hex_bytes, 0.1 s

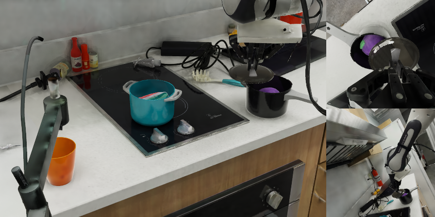R 221 471 1075, 1 95 30, -100 -1 4, 12. Camera 599, 0 48 88, 100 0 0

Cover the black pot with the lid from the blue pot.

7F178F804800800800FF0
